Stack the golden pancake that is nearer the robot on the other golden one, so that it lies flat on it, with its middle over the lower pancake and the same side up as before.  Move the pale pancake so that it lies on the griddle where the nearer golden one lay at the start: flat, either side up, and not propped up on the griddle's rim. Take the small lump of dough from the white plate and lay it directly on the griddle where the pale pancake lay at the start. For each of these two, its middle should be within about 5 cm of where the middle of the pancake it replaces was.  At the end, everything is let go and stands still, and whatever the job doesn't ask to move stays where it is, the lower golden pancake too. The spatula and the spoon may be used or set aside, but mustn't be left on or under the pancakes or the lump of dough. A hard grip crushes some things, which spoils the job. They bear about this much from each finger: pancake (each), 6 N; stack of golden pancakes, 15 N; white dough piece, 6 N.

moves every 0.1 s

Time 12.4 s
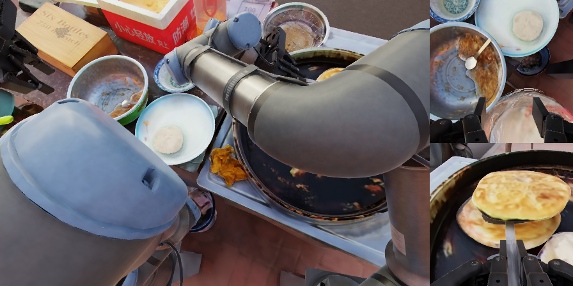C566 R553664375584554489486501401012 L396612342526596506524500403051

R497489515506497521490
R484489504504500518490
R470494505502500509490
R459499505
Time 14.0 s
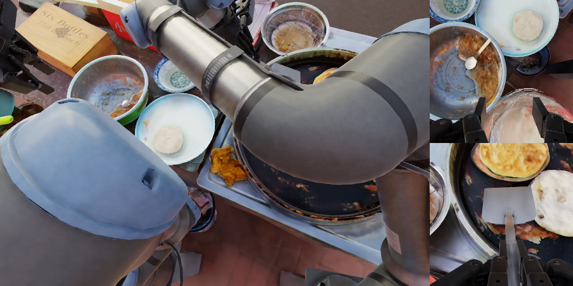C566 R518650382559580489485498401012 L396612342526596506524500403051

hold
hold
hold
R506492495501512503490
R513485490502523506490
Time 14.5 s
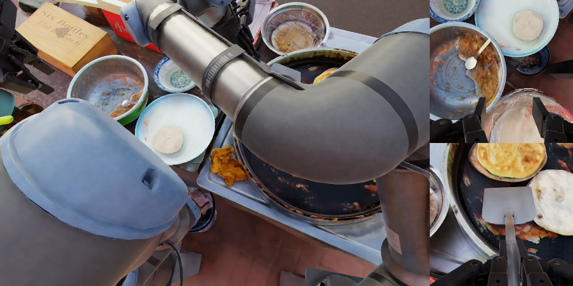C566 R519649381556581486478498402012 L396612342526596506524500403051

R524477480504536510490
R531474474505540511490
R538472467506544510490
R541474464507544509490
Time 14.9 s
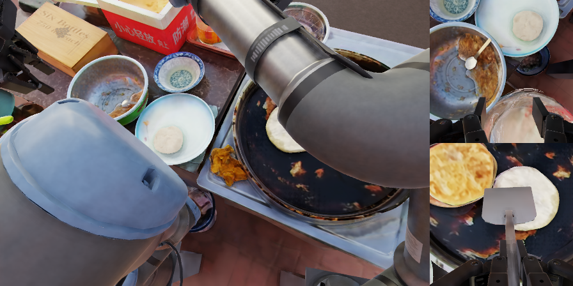C566 R530640372533589468433498426012 L396612342526596506524500403051

R543479464508545507490
R543482465508545505490
R542488466507545503490
R540490466506545502490
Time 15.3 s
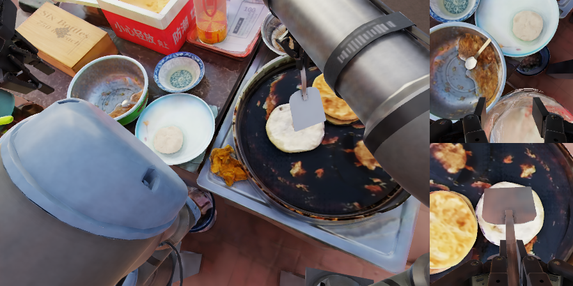C566 R546633359508593465404499473012 L396612342526596506524500403051

R539494466505545501490
R539495465504545501490
R539498465502545500490
R540499466501546500490
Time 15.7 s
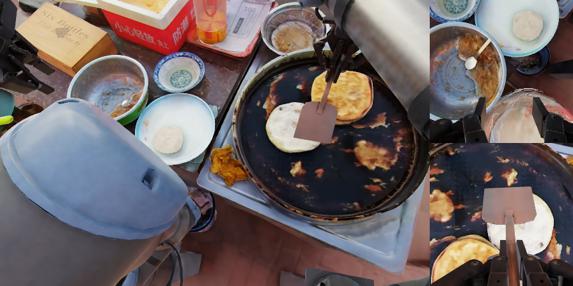C566 R560632346489595471405498530012 L396612342526596506524500403051

R539501467499546501490
R540502467498546502490
R540505467497545504490
R540508466496545505490
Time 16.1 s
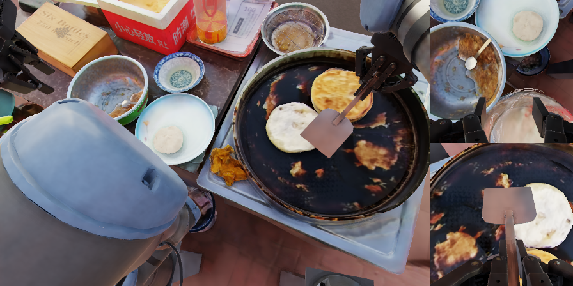C566 R575633334471594480437498578012 L396612342526596506524500403051

R541513466496545508490
R542516466496544510490
R544523467498543513490
R544527467500543515490
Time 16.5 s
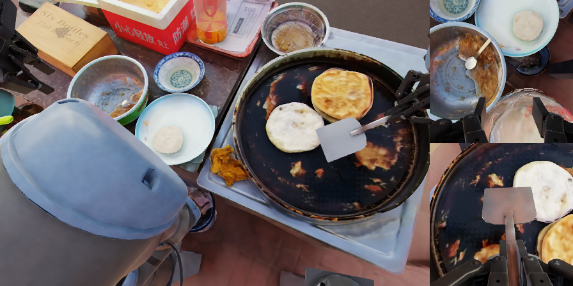C566 R590640322452588498488496599012 L396612342526596506524500403051

R540532466503543517490
R536533466505542518490
R524537469507537516490
R517539472508533515490
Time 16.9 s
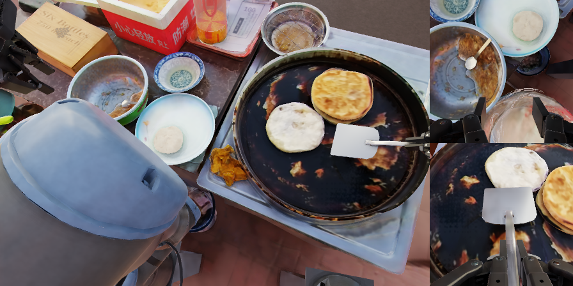C566 R602652310442575531539493592012 L396612342526596506524500403051

R506540483506519511490
R503539492505509508490
R499524501502501503490
R499511499
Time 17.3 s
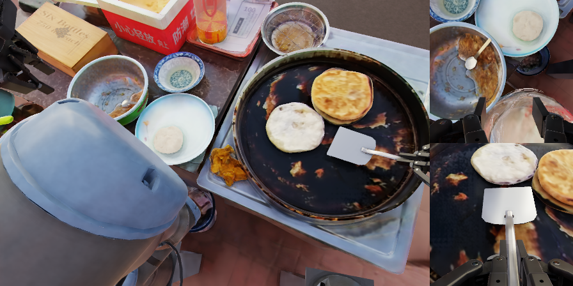C566 R603664307440568542551492585012 L396612342526596506524500403051

hold
hold
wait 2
R498511500498499503490
R496521501495499506490
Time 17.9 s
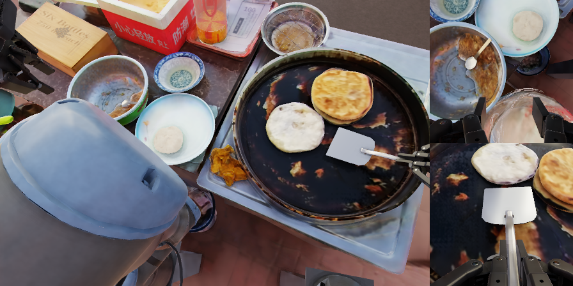C566 R603666307439568541551494586012 L396612342526596506524500403051

R490522506496499506490
R484515510498500503490
R475506516
R469503518
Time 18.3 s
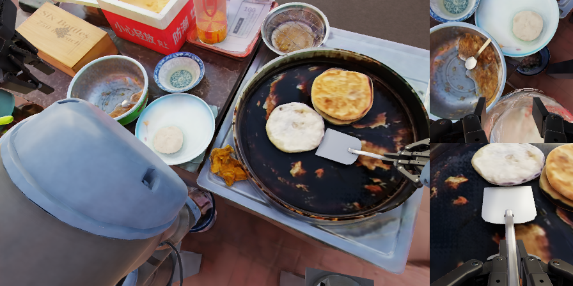C566 R598671310436567539551498586012 L396612342526596506524500403051

R466501520
R466501520
R469501519
R471500517
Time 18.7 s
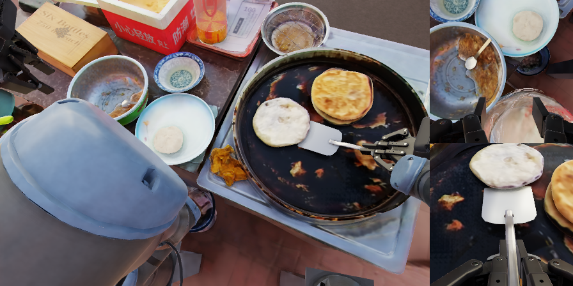C566 R585671318436566539551498586012 L396612342526596506524500403051

R477501514
R481501511
R484502510
R484502509
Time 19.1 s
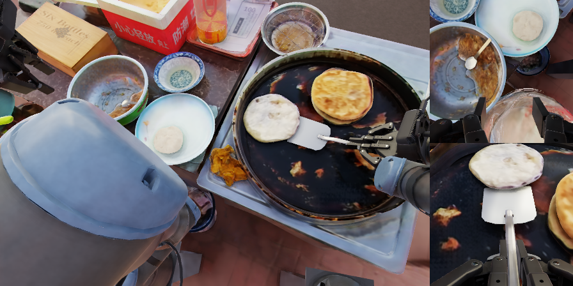C566 R578671323436566539551498586012 L396612342526596506524500403051

R481508512502500507490
R478513514504501513490
R477515514504501516490
R478512513503500513490
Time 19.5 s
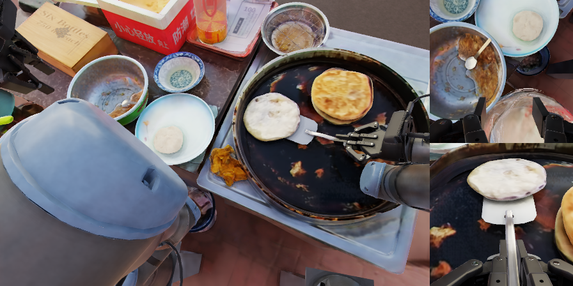C566 R570675327428555542552502586012 L396612342526596506524500403051

R481507512501500507490
R483503512
R484500510
R484501510
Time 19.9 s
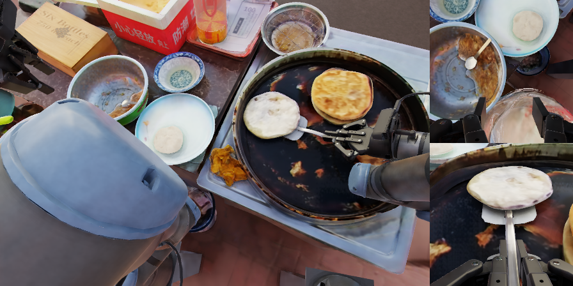C566 R564676331426552542552504585012 L396612342526596506524500403051

R481500512
R479500513
R477501514
R477501515
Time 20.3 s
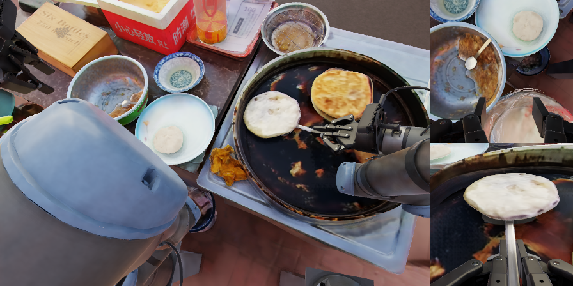C566 R557676335426552542552504585012 L396612342526596506524500403051

R490497508
R503492500
R513483494
R512476494
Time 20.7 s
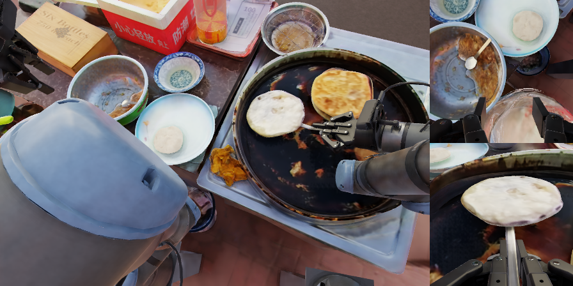C566 R557673336426552542552504585012 L396612342526596506524500403051

R511470495501499502490
R511468495502499504490
R507479498502500503490
R504490499
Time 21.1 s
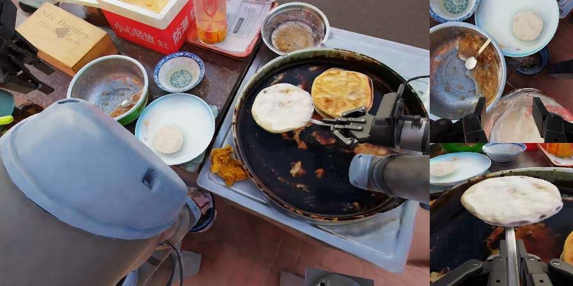C566 R560664335424549543551504586012 L396612342526596506524500403051

hold
hold
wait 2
R511499485
R522498470
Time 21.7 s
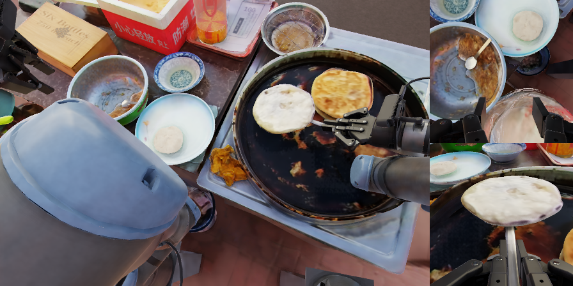C566 R562664332424549543551504586012 L396612342526596506524500403051

R535497455
R538496452500502500490
R542497450500505500490
R542498450500508500490
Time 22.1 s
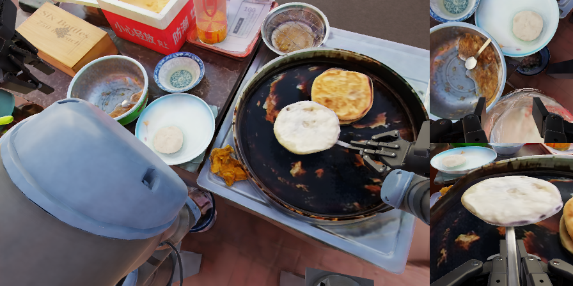C566 R577663314426549546555505584012 L396612342526596506524500403051

R545499451500511501490
R546499452501513500490
R548500459500517500490
R549500463500519499490
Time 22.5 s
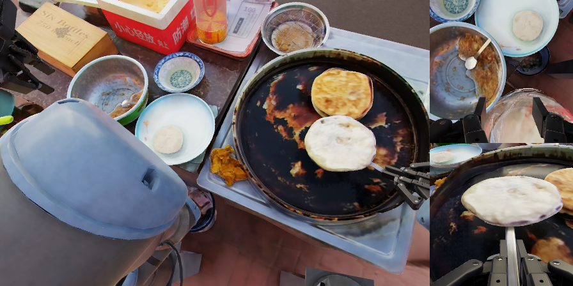C566 R594662298435549558569504572012 L396612342526596506524500403051

R547503477497516497490
R543504488495511493490
R537507500492504490490
R535509504491502489490
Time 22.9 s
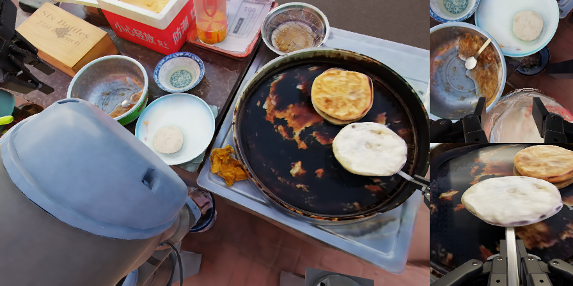C566 R609664293448558562578502563012 L396612342526596506524500403051

R523509503490500489490
R513509500489500490490
R509498490488499490490
R514488483488500491490
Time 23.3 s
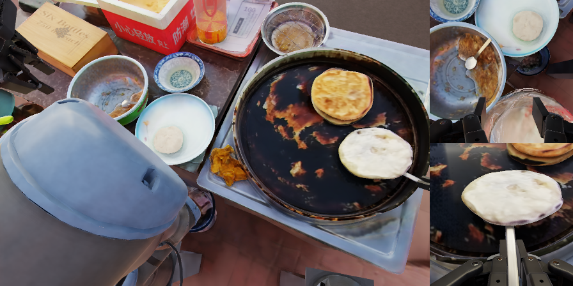C566 R615666292456573553578501563012 L396612342526596506524500403051

R516474482484500487490
R514468484479500483490
R508462491474500479490
R505461495472500477490
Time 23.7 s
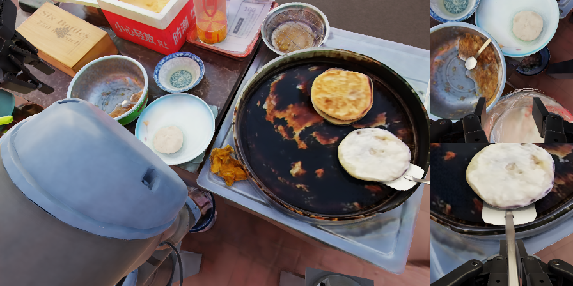C566 R619654286474592530578502563012 L396612342526596506524500403051

R500460502473500478490
R499459504475500479490
R500459501485500487490
R504459496493500494490
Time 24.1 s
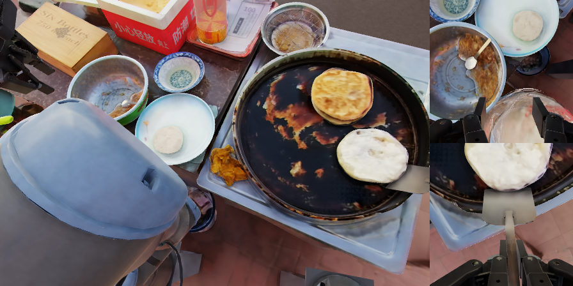C566 R619640287496600504578501562012 L396612342526596506524500403051

R504474495
R502488498
hold
hold
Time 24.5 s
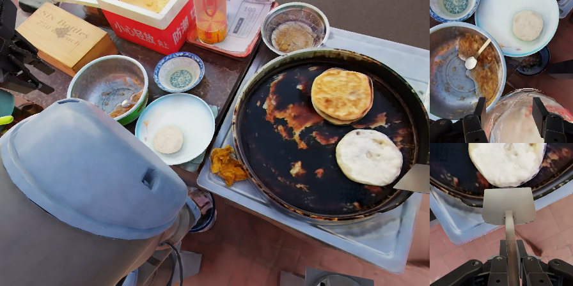C566 R619635286496600503578501562012 L396612342526596506524500403051

R496488508502499503490 L510514498500502501500
R492477516504498505490 L520528495500503501500
R472474527507494508490 L535547491499505502500
R455481530507490508490 L541555488499505502500
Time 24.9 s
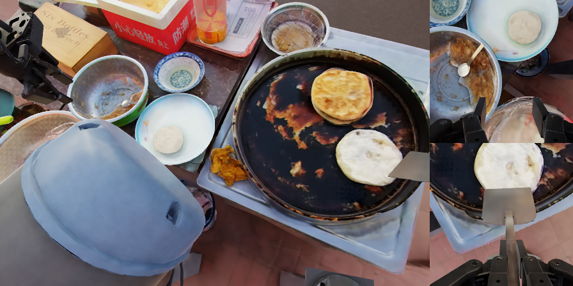C566 R616629291491599507577502564012 L402620340525597505521500402051

R437493532506485508490 L547562487499506503500
R432501530505484507490 L546561487500506503500
R427508530505483506490 L543560489500505503500
R427508531505483506490 L540559490500505503500
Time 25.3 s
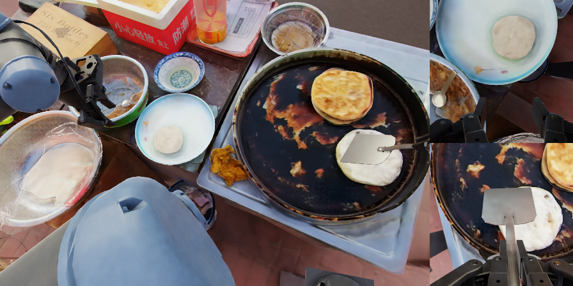C566 R589628303478597512560504580012 L420646335521598503513500401051

R426509533504482506490 L531555493499503505500
R426509534503482506490 L524551496499502507500
R426510535503483506490 L515545499499500508500
R426510535502483507490 L513542501499500507500
